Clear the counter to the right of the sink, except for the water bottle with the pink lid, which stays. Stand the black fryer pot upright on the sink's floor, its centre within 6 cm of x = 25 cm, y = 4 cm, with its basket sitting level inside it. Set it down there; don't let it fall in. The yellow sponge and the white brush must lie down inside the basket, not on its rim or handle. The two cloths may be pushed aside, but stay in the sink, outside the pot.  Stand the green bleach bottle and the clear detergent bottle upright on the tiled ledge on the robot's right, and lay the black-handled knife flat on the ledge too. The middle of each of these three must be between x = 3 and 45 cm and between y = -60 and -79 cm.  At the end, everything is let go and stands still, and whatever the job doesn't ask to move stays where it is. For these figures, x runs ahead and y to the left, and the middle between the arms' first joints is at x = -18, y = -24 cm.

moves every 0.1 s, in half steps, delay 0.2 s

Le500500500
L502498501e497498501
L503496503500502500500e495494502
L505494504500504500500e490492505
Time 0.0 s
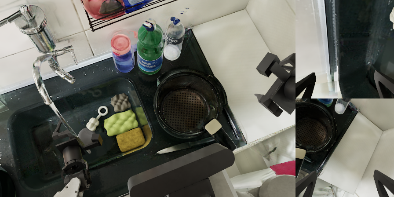C571 R574667319477583552558469575089e656606209 L428747307466538586516593465089e405734160

L507490505501506503500e485486505
L509488506501508503500e483484506
L512486507502510501500e480480507
L512486507502510501500e477478508
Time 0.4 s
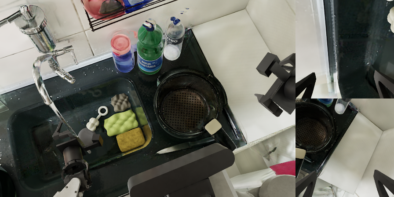C571 R574667319477583552558469575089e656606209 L429747307468539586515592465089e403733161

L515484506501510503500e474474511
L515484506501512503500e471472512
L517482507501512503500e470468512
L516484504501512503500e470466512
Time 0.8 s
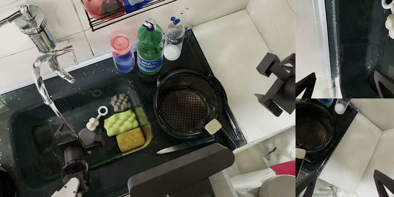C571 R574667319477583552558469575089e656606209 L432745308473539588513592464089e399729162

L517482505501514503500e467462513
L518482503499514502500e467458513
L518482503499514504500e466456515
L516480502500516504500e466452515
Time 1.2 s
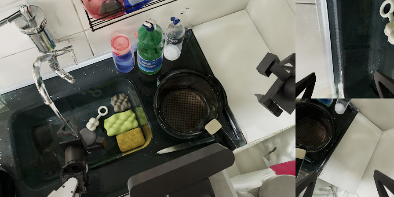C571 R574667319477583552558469575089e656606209 L435743308480539590510592463089e394722164

L517480500499516502500e467448513
L517484496497514501500e467444513
L517482496499514502500e467442513
L515482495499514502500e469440514
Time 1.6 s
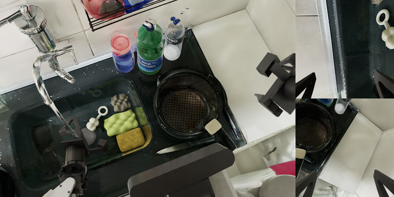C571 R574667319477583552558469575089e656606209 L439741308489540591506592460089e387713166

L514484492497514503500e470436512
L513482490497514503500e471432512
L511480489497514501500e474430511
L510484487496512500500e476428512
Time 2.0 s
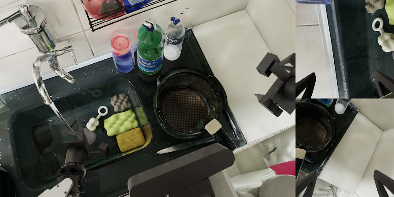C571 R574667319477583552558469575089e656606209 L442739306496542591503591458089e382704168

L508488486496510500500e479426511
L506486485496510500500e480424512
L503478488497510501500e484422509
L500480485497510503500e486420508
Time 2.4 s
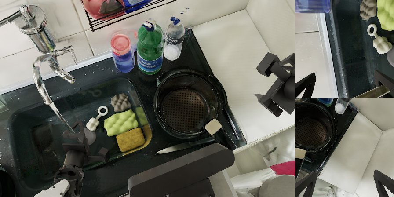C571 R574667319477583552558469575089e656606209 L445738302504546589501589454089e377689170

L498480482496508500500e489416506
L496472483497506501500e491408505
L492484476493506502500e496406505
L495502468488504497500e501414503
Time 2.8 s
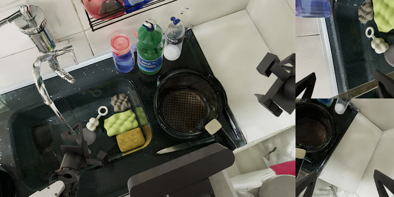C571 R574667319477583552558469575089e656606209 L444733300508547588499588453089e375676171

L488482480494502500500e504416501
L488474482497502501500e508416501
L487480478494500500500e511418498
L485480479496498500500e514420497
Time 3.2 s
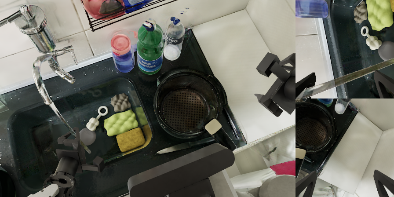C571 R574667319477583552558469575089e656606209 L443733295511552585500585448089e375659172

L482478480496496500500e519420497
L481480477496496499500e521420495
L480478479496494499500e524422492
L478476480497494501500e526424493
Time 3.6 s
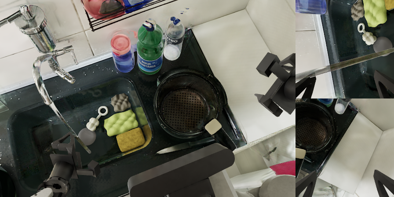C571 R574667319477583552558469575089e656606209 L440730290510555583503583444089e378644172

L478476480497492501500e529426492
L476476480498492499500e534428490
L475474482498490499500e535432488
L472474483498490499500e537434489
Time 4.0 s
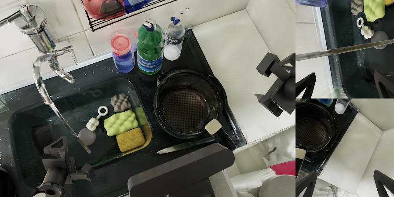C571 R574667319477583552558469575089e656606209 L436727286506557582508581442089e383630170

L475472482500490500500e539438489
L475474482499488502500e539440487
L476472484502488501500e539444487
L476472484502488501500e541448488
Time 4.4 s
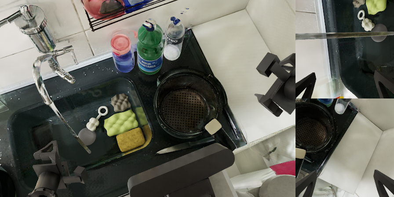C571 R574667319477583552558469575089e656606209 L431722282500559581514580442089e390618168

L475474482502488501500e542450486
L476472484502488501500e542452486
L476474484502488501500e542456486
L477472487504488501500e541460488
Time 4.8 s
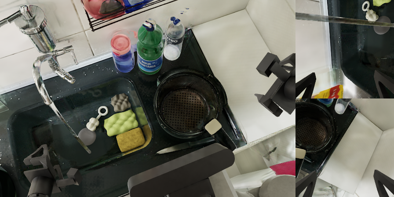C571 R574667319477583552558469575089e656606209 L426718278492558581519581444089e397608167

L478474485504488501500e539462487
L482476486504490501500e539466487
L481476488504490501500e537470489
L483478489504490501500e535472488
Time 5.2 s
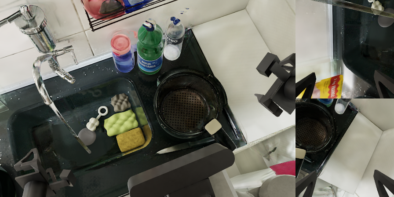C571 R574667319477583552558469575089e656606209 L421714275485557581524581447089e404601165

L485478490504490500500e532476489
L487480490503492499500e530478488
L487482490502494501500e528480489
L488484493504494501500e524484492
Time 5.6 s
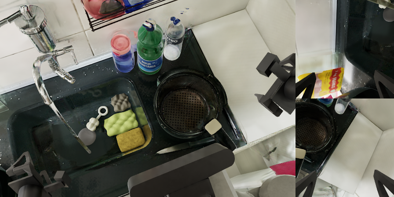C571 R574667319477583552558469575089e656606209 L418711273480556581527582450089e409596163

L492486493504494501500e519488495
L495488496e515490495
L497490497502498501500e513492494
L498494499e508496497
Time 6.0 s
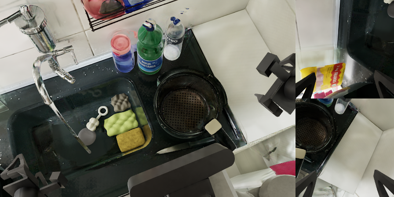C571 R574667319477583552558469575089e656606209 L415708272475554580529583453089e413593162

Le503498497
hold
hold
hold
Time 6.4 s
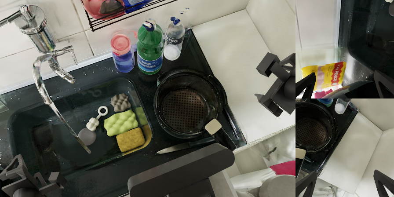C571 R574667319477583552558469575089e655605210 L415707271474554580529584453089e415592162

hold
R490508509493500497493
R480516518487500495493
R463536535471500491500e413374595
R450550545460500487500e374348629
R422566557448498480500e330326687
R395584571435494474500e287322747
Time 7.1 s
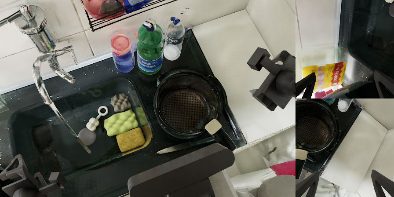C571 R571669321479586546557472577082e653599217 L415707271475554581529584453089e415592162

R358606567429484472500e255332786
R323628562426474469500e217344817
R290644542430460470500e196362821
R257662523433446469500e179382825
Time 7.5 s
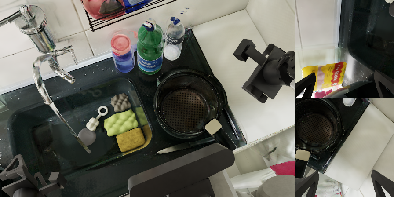C571 R566673325484593534555480581082e640584229 L415707271475554581529584453089e415592162

R231676496440432472500e171404818
R205688470446420474500e168426815
R186698446451410477500e167450812
R169708424457400479500e168476810
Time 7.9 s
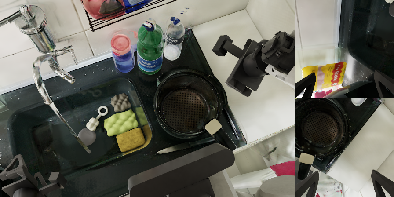C571 R557677329487596524549485586082e626574243 L415707271475554581529584454089e415592162

R157714404460392482500e168500804
R147720385465384484500e165524796
R146730372466382487500e161548790
R145738359469380492500e159574783
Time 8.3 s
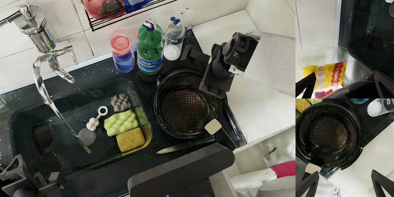C571 R542684328489598517535487593082e611568256 L415707271475554581529584454089e415592162

R185716366471394493500e200580756
R196732359471398497500e202606755
R209746356472402500500e203632753
R226768354470410505500e209662755
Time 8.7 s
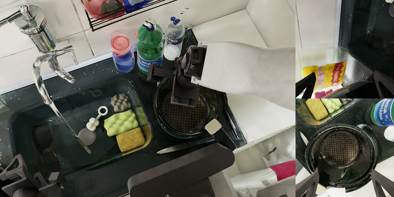C571 R520697323489599509510492599082e590568274 L415707271475554581529584454089e415592162

R241788349469418507500e212692757
R260808350468426511500e218722753
R272824348466434515500e219750744
R290834351466440515500e225768730
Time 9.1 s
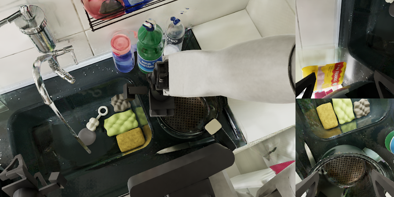C571 R505711318490599504492495600082e574573290 L415707271475554581529584454089e415592162

R305844355467446517500e229784714
R326836363470452516500e245784690
R346828371473458515500e258782667
R365804378473464513500e281764642
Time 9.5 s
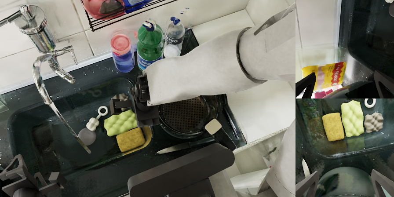C571 R494728314488599498480500598082e560584306 L415707271475554581529584454089e415592162

R385778388476468512500e305744619
R401740397479474511500e334714596
R419700406484478509500e361682574
R438658418486482508500e391648554
